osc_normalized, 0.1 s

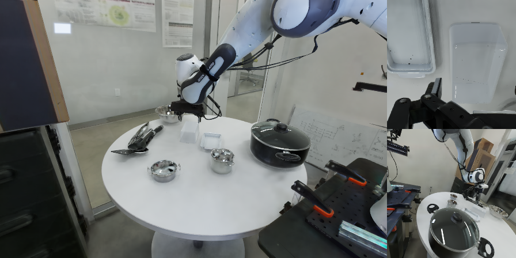R 783 60 107, 24 -23 -94, 70 72 0, 86. Camera 38 551 499, 74 -51 -44, -56 -83 2

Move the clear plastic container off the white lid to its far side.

[0.000, 0.000, 0.000, 0.000, 0.000, 0.000, -1.00]
